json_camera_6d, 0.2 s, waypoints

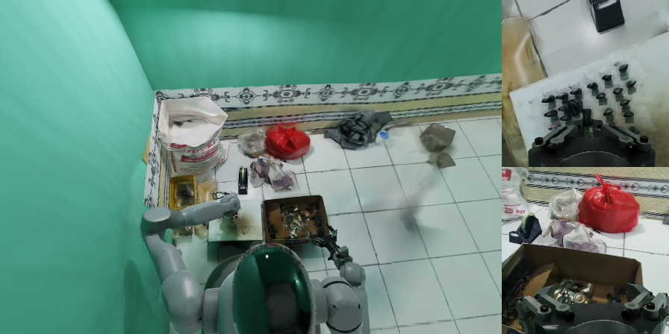R 348 315 1271, -27 -46 84, 94 -31 13, 97. L -139 268 1431, -14 30 94, 94 33 3, 10. Camera 1534, 0 -44 -90
{"right": {"position": [0.348, 0.315, 1.271], "rotation": [-0.196, -0.831, -0.520, 0.943, -0.305, 0.132], "gripper": 0.097}, "left": {"position": [-0.139, 0.268, 1.431], "rotation": [0.306, -0.892, 0.332, 0.942, 0.335, 0.031], "gripper": 0.010}}

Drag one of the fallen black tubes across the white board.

{"right": {"position": [0.348, 0.315, 1.271], "rotation": [-0.196, -0.831, -0.520, 0.943, -0.305, 0.132], "gripper": 0.097}, "left": {"position": [-0.137, 0.268, 1.431], "rotation": [0.312, -0.889, 0.334, 0.941, 0.339, 0.024], "gripper": 0.007}}
